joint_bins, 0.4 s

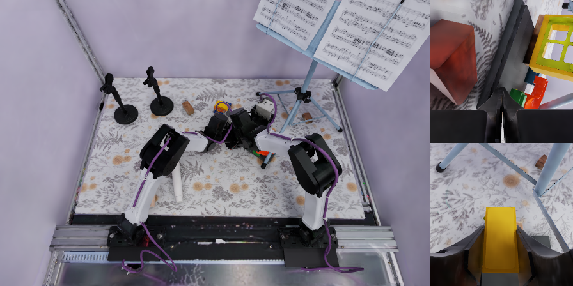R joints 34 110 67 -2 66 40, 435 -182 124, 76 -59 -28, -61 -79 3, 34. L joints -37 135 79 21 26 -64, 389 -112 21, 33 -80 -50, 3 -52 85, 0. Camera -172 11 989, 50 1 -87, 1 -100 -1

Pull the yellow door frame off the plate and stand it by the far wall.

128 128 128 129 128 127 0 128 128 128 128 128 128 0
